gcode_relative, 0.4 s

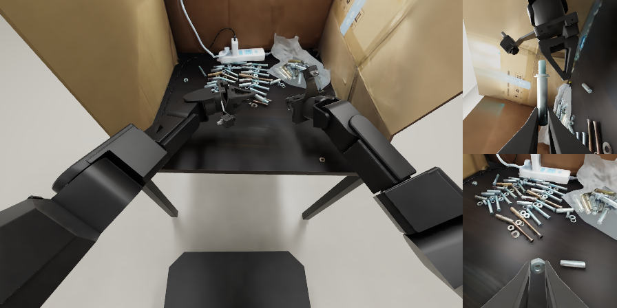R 669 -158 95, 78 36 -52, 41 -91 -3, 16. L 656 -37 131, 21 -98 7, -21 -11 -97, 10. Base. Camera 220 25 555, 50 0 -87, -1 -100 0

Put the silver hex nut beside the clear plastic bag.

T1 G91 G1 X40.1 Y2.9 Z-22.3 A-2.4 B6.2 C-4.2 S0.0
T2 G91 G1 X0.0 Y0.0 Z0.0 A0.0 B0.0 C0.0 S0.0
